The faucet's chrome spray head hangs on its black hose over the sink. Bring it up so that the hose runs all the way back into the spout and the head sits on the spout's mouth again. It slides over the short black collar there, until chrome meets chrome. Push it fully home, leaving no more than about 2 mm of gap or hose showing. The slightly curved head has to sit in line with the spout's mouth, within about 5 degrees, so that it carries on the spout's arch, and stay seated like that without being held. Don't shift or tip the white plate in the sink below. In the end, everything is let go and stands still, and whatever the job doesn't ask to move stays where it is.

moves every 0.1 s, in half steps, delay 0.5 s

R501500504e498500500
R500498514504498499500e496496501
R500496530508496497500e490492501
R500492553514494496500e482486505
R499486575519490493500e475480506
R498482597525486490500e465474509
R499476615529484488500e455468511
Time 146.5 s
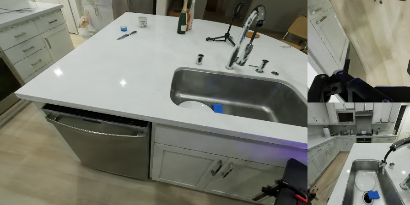C544 R580575274486598512445502416088e700507219

R499472630532482485500e448464516
R501468643534478481500e442460519
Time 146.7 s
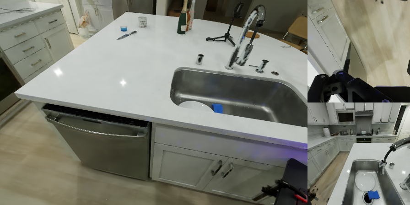C544 R580576275486598513446504416088e700507219

R502464655537476476500e437458523
R506460665538474472500e431456528
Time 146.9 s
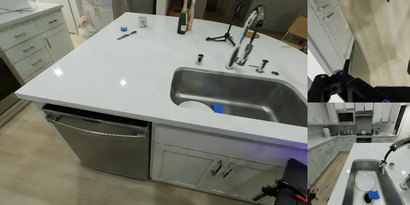C544 R581575278487598517447507416088e699506220

R507458673538470468500e428456533
R510456678539468464500e427456539
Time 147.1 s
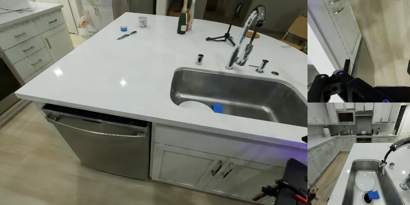C544 R581574285489597523450515415088e697505220

R513454684539466460500e425458543
R517454685538464456500e424460547
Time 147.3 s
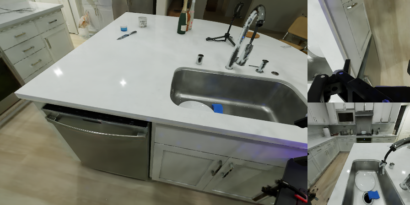C544 R582572297492594534456527414088e694502221

R521456687537464452500e423462552
R525458686537462448500e425466555
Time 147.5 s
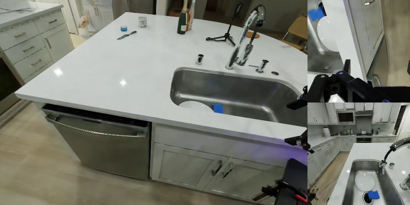C544 R583569309496590543463539415088e690499223

R527462684534462444500e426470561
R530468680532460441500e429472565
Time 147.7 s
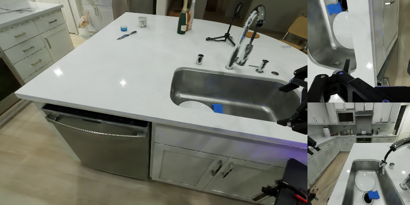C544 R584566321500585552474550418088e685497225

R533472673527460437500e429476569
R536480666525460434500e434480572
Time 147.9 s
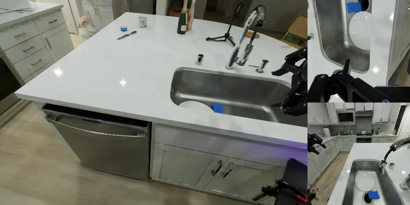C544 R586564331503581559483559421088e682495227

R538486660520460432500e438484574
R540494652518460431500e442488575
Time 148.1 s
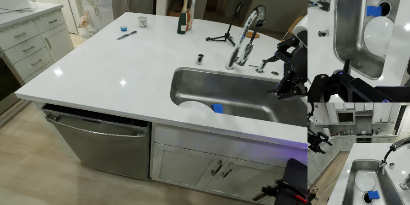C544 R589560347509572569502569428088e676492232

R543502643514462431500e447492577
R546510633510462430500e450496576
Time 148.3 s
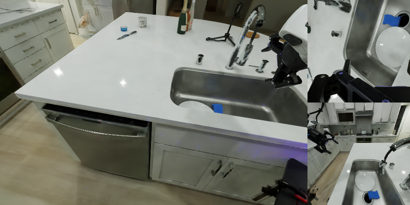C544 R592558359512564576519574435088e671490236

R548518622508464432500e454500573
R549524612504466433500e460502571
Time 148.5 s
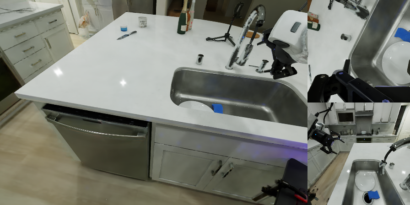C544 R596557371514556582537573443088e667489240

R549528602503466435500e464504570
R550532592499468439500e469506565
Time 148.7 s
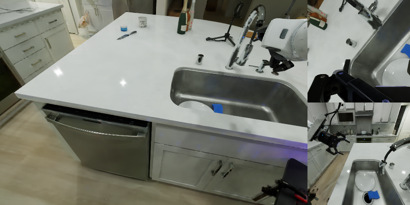C544 R599557381516549586555568451088e664488245

R548534582498470444500e474508560
R547534570496474448500e478508556
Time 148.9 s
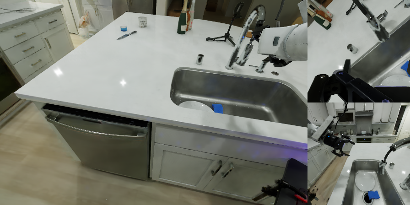C544 R603558390516543589570558459088e660488250

R543532560495476452500e481508551
R538530551496480458500e484508545
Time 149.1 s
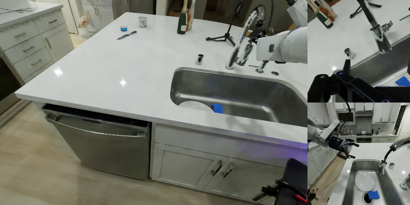C544 R608560397516539591582546466088e658488254

R532524542495482466500e489508538
R525518533496486474500e492506529
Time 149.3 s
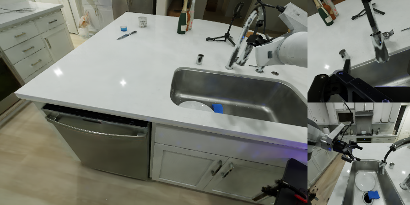C544 R612563403515536592590532472088e656488258

R516510526495490482500e495504521
R507504517496492488500e496504515
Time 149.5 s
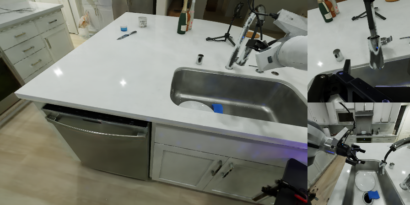C544 R615565407515535592594523476088e655488261

R502498514497494494500
R499496510
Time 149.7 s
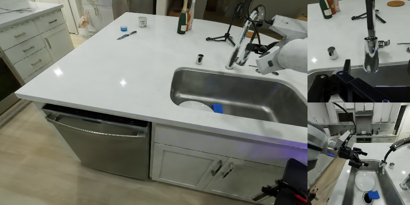C544 R619568411514534593598510481088e654489265

R501496508
R501496508
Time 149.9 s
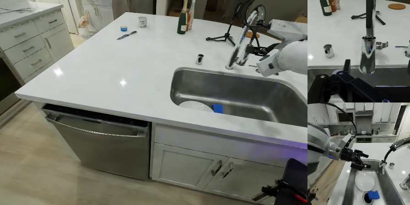C544 R621570412514534593599504484088e653489267

R503496508
R503496508
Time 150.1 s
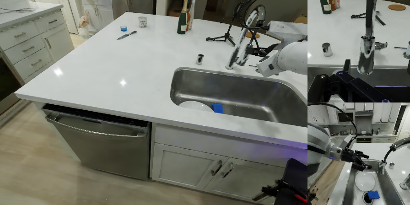C544 R622571413514534593599501485088e653489267

R503498506
hold
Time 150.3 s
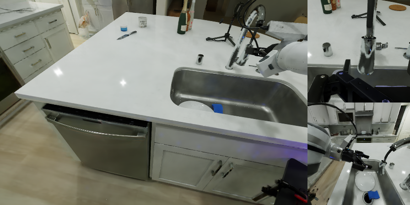C544 R621571413513534593599501485088e653490268

hold
hold
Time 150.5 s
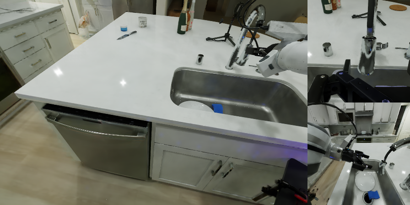C544 R621571413513535593599501486088e653490268

hold
hold
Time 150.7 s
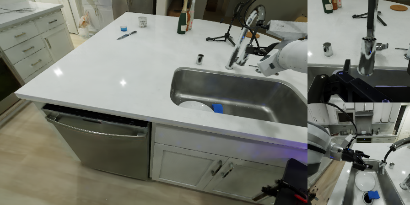C544 R622570414512535593599500487088e653490268

hold
R499518522
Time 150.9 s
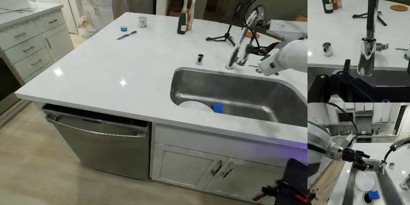C544 R622570414512535593599500487088e653490268

R497536547502502502500
R497540551
R499548563503506506500
R498544567503506506500
R500538567503506506500
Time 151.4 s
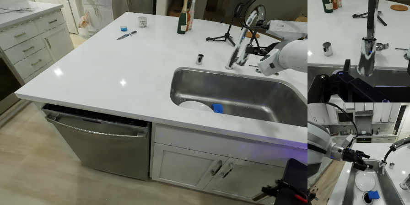C544 R622570415512535593599500487088e652490269

R500526553503504506500
R501520546503504506500
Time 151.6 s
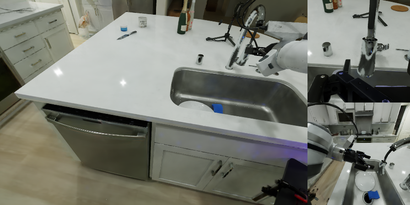C544 R622572417512535593599499487088e651490271

R500514540503504506500
R501512536503502506500
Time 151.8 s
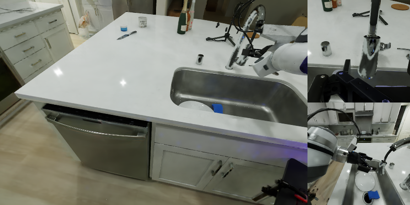C544 R622576420513535593599499487088e649492275

R501512532503502506500
R500512528503502506500
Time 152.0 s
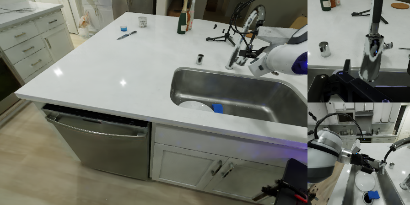C544 R622579425514535593599499485088e647494279

R500510524501502506500
R499510522501502506500
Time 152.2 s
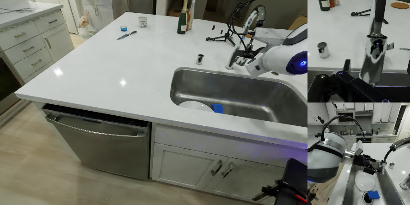C544 R622580428514535593599500485088e646495282

R499508522501502506500
R501508520501502506500
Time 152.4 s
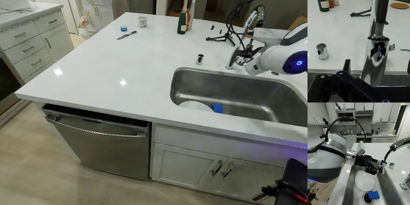C544 R622581430515534593599500484088e645496285

R500506514501502506500
R499504508501502506500
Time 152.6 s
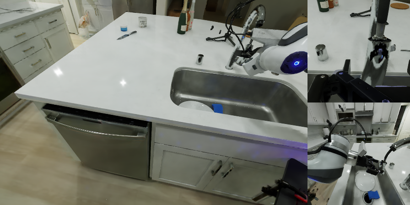C544 R623582431515534593599500484088e644497286

R499502504503502506500
R498500502503502506500
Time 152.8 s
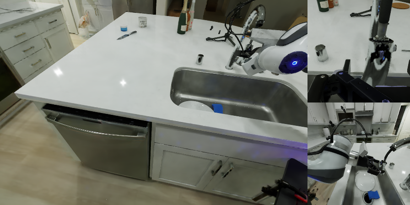C544 R623582433515534593599500484088e644498287

R498500502503502506500
hold
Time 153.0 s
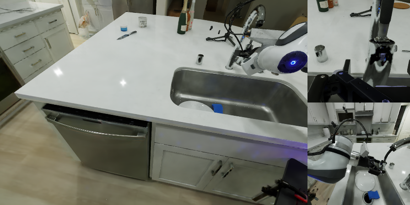C544 R623583435515534593599500484088e644499288

hold
hold
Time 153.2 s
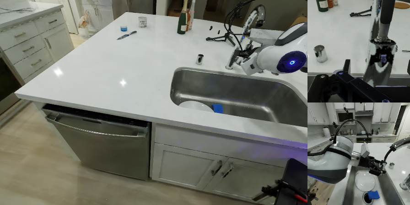C544 R623583435515534593599500484088e643499289

hold
hold
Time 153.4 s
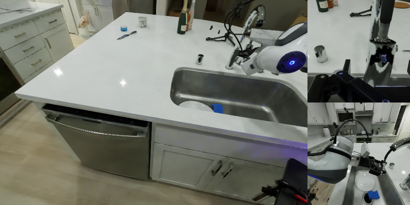C544 R623583435515534593599501483088e643499289

hold
R500498500500500500460
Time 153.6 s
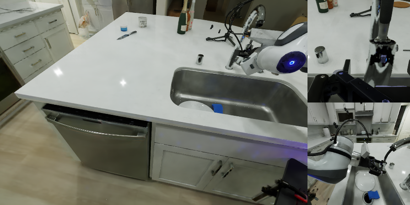C544 R623583435515534593599503483088e643499289

R500498500500500500460
R500498500500500500460
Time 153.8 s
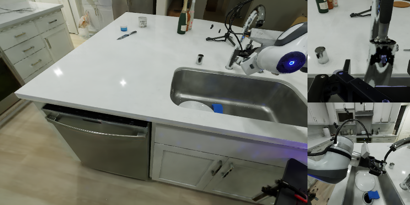C544 R623583435515534593599503483088e643499289

R500500498500500500460
R500500498500500500460
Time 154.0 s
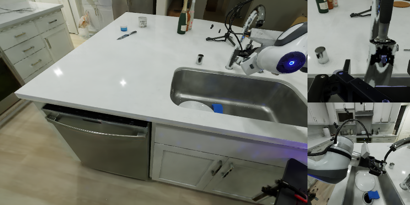C544 R623583435515534593599503483088e643499289

R500500498500500500460
R500500498500500500460
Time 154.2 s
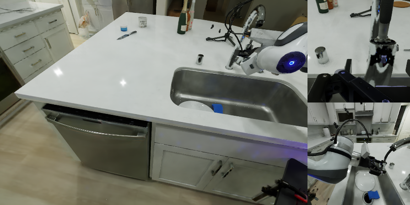C544 R623583435515534593599503483079e643499289

R500500498500500500462
R500500498500500500462
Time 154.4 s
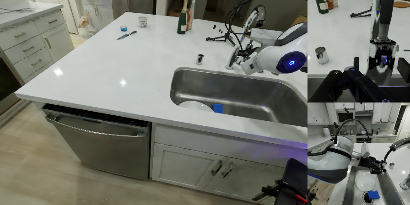C544 R623583436515534593599503483058e643499289

R500500498500500500462
hold
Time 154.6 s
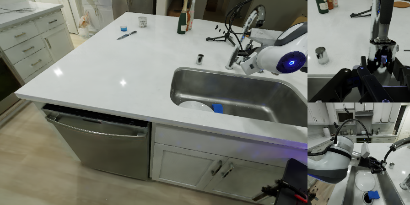C544 R623583436515534593599503483043e643499289

hold
hold
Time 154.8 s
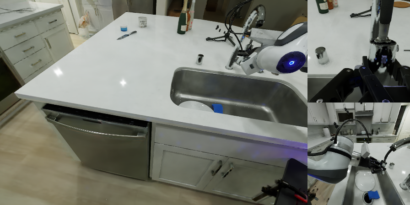C544 R623583436515534593599503483038e643499289

hold
R499476490488504500490
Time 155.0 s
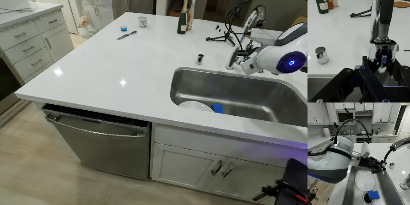C544 R623583436515534593599503483038e643499289

R499452480474506500490
R499428478462508502490
R499406480460506502490
R500410486472502502490
R503406493472502502490
R506408499468504503490
